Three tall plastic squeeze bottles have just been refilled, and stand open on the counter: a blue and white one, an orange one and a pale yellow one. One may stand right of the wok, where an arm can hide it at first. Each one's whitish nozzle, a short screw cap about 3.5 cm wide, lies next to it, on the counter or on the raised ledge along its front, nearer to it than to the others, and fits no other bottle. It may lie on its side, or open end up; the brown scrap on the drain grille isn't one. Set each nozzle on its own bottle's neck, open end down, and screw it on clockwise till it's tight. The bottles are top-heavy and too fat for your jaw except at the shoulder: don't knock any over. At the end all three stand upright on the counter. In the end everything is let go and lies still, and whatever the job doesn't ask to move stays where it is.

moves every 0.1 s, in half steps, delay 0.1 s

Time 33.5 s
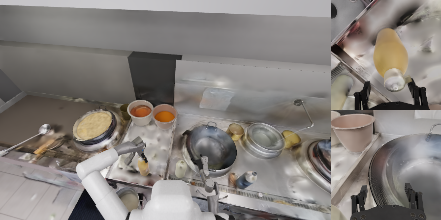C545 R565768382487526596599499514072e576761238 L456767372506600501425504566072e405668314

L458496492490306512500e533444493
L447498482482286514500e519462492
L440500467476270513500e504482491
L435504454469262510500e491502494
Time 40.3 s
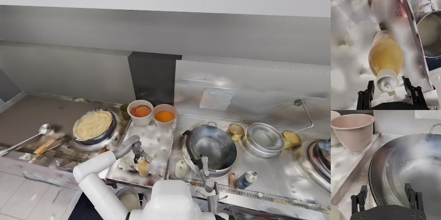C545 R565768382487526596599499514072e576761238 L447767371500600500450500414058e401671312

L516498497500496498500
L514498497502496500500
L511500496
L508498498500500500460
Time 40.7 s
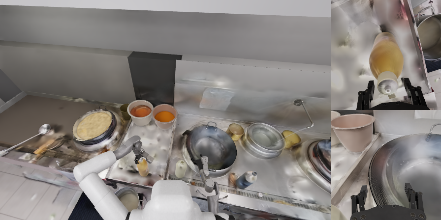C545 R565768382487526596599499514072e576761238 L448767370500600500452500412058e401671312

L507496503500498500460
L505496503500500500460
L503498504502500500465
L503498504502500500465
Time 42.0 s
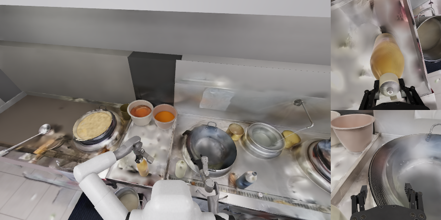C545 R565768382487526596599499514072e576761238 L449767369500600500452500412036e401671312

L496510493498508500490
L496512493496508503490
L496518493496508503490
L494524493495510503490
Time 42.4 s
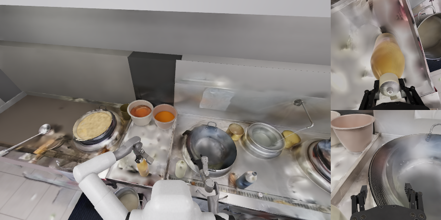C545 R565768382487526596599499514072e576761238 L450767370501600501448501415036e401671312

L494526491490508502490
L493526487487506505490
L492526483489506506490
L490530473493508506490e499510504
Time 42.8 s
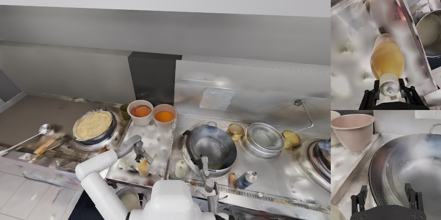C545 R565768382487526596599499514072e576761238 L450767370500600498443498418036e402672314

L489530476495510503490
L486544470496512501490e487516495
L486538474496510499490
L488532472494508501490
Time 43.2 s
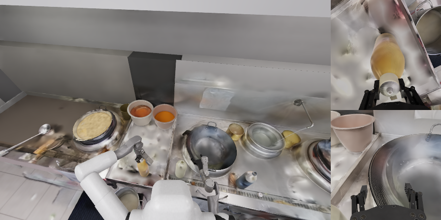C545 R565768382487526596599499514072e576761238 L450768370501600499438500421036e402672313

L488532472495504503490
L490528469493502504490
L489524468491500504490
L487524468491500504490
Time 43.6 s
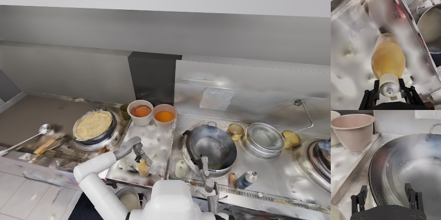C545 R565768382487526596599499514072e576761238 L450768370501600501436502423036e400672312

L500500500500500500490
hold
L497504496
L497504495
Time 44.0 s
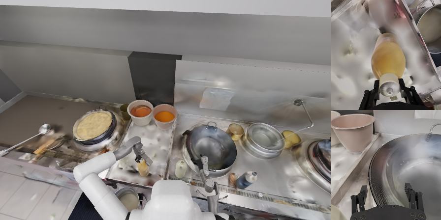C545 R565768382487526596599499514072e576761238 L450767370501600501436502423036e400672312

L497504495
L497504496
L497504496
L497504496
L497504496
L499504496
L499504496
L499502496
L500502498500500500523
L500502498500500500523
L500502498498500500520
L500498502500500500505
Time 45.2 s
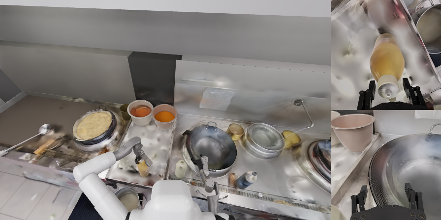C545 R565768382487526596599499514072e576761238 L450768369501600500436501423055e400672312

L501498504
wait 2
L500470502
L500442502
L528452488507504494500
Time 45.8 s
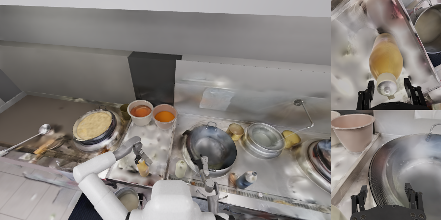C545 R565768382487526596599499514072e576761238 L450763369501600500436500423058e400671311

L554478473512510489500
L549494469510510490500
L543510473507508494500
L549528471505508495500
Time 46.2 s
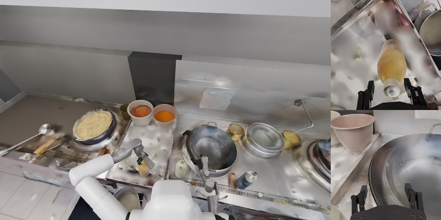C545 R565768382487526596599499514072e576761238 L459761365507599507433510427058e398670308

L556538466505510495500
L536526474502508498500
L539524473500508500492
L552530475502508500492
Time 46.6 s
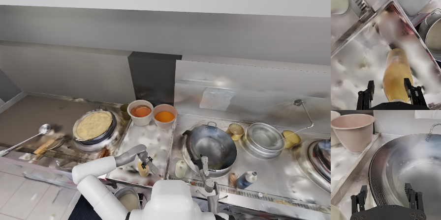C545 R565768382487526596599499514072e576761238 L467766360509599509430513430057e400671310

L561536467502512500495
L538524478500508500500
L540520477498508500500e522516526
L554524476500508502500e532520536
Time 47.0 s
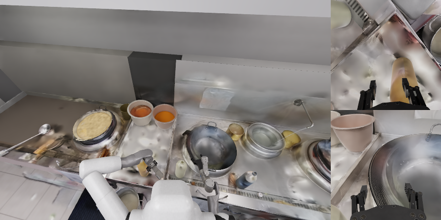C545 R565768382487526596599499514072e576761238 L477772355510599510426514435051e406672317

L565530468498510502500
L544520477498508500500
L543518479498508500500
L555522478498508500500
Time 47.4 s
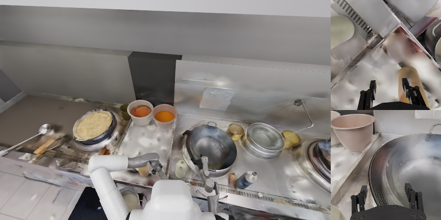C545 R565768382487526596599499514072e576761238 L486776351509599509422513438051e412675323

L566526472496510501500
L543518483
L543518483498504500500
L555520480498506500500
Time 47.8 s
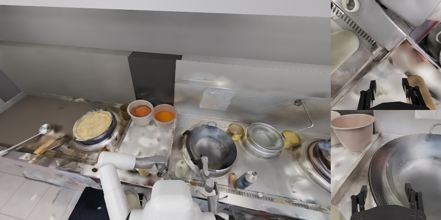C545 R565768382487526596599499514072e576761238 L497781347509599507419511442051e421678329

L568524474496508499500e555534529
L543516483e533530520
L543516483494506501500
L557520480492508502500
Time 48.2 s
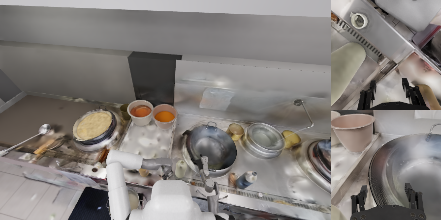C545 R565768382487526596599499514072e576761238 L507784343509599504417510445051e430682334

L570522475492510500500
L544514485496506499500
L544516485494506499500
L558522482490508500500
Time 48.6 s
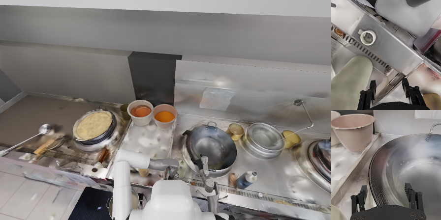C545 R565768382487526596599499514072e576761238 L519788339509600499414508450051e442687337

L563522479488510500500
L544514487492506502500e538534504
L534518489494506501500e529534502
L532522487492506500500
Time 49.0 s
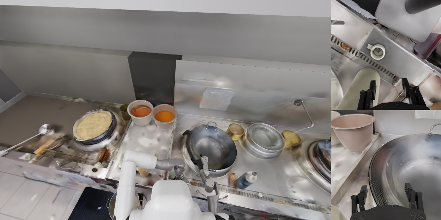C545 R565768382487526596599499514072e576761238 L528792336508599493411504454051e450692338

L526522488492506500500
L521518492494504501500
L515516493494504501500
L511512494494504501500
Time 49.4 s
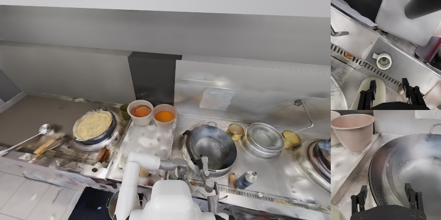C545 R565768382487526596599499514072e576761238 L534796334508599487409502458051e455696338

L507510496
L507510494498502500500
L505510495496502501500
L505510497
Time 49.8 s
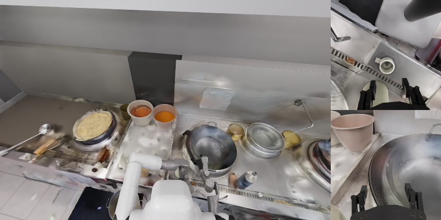C545 R565768382487526596599499514072e576761238 L535797333508599485409501460051e457698338

L505510497496502501500
L503508495
L500506498
L497504496
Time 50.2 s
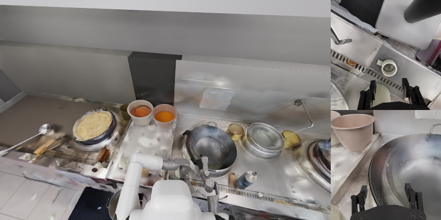C545 R565768382487526596599499514072e576761238 L537798333508598484408501460051e459699338

L496504499
L496502499
L498502498
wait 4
L501522494
L500538488
L499540486
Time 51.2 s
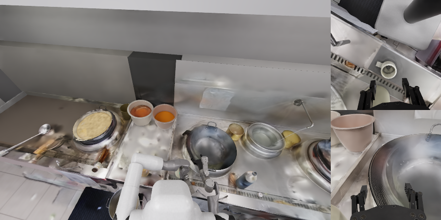C545 R565768382487526596599499514072e576761238 L536801332508598483408500460051e459700337

L500526492
L501520496
L502520500e499530496
L502520498e497532496
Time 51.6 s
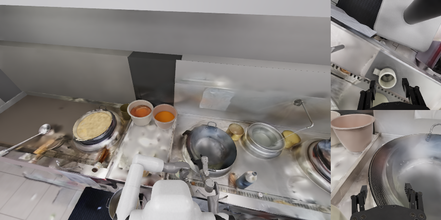C545 R565768382487526596599499514072e576761238 L536807330507598483408500461051e460704337

L505514495
L506508499
L506508501
L504508499
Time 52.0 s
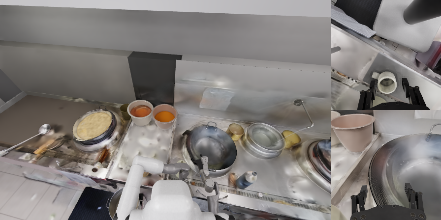C545 R565768382487526596599499514072e576761238 L536810330507598483408500460051e460708336

L502510500
L502510500e497522496
L502506500502500500460e497520496
L504500499500500500460
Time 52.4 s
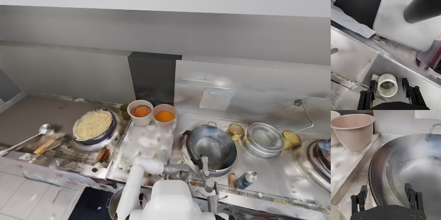C545 R565768382487526596599499514072e576761238 L536812330507598484408500461044e460710336

L504496501500500500462
L504496501502500498466
L504496501502500498466
L504496501500500498466
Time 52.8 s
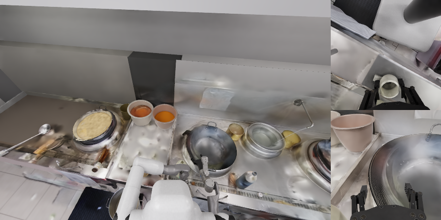C545 R565768382487526596599499514072e576761238 L536812329507598484408500461035e460711336

L503498504
hold
hold
hold
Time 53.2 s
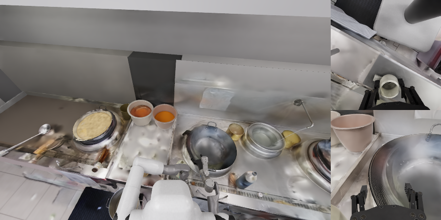C545 R565768382487526596599499514072e576761238 L537812330507598484408500461035e459711336

R502488500505494493480 L502470502502502491490
R504478499509488486480 L503440504505506485490
R508474500511486483487 L502424508508508480490
R506484499506490491500 L503452505505506487490
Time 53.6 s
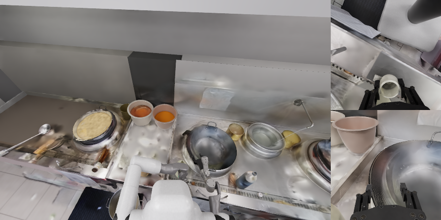C545 R565765382483522596598492519054e580760238 L537804330514598486407508463035e454708337

R512484500507488486500 L504452509507508482490e451492500
R514478499512482481500 L507438513510514471490e430492498
R514486499509488484500 L504454507506508478490
R514490497511488483500 L502460510506508478490
